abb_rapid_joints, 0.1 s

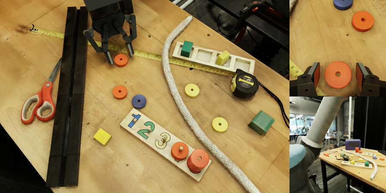R joints -224 -59 99 -109 -57 -124, 575 -189 26, 17 59 -79, 96 -28 0, 46. Camera 780 149 538, -30 -35 -89, -75 67 -1
MoveAbsJ [-224.5,-59.4,98.6,-109.0,-57.1,-124.1], vmax, fine, tool0;
g_MoveTo 46.1;

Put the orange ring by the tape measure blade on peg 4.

g_MoveTo 20.1;
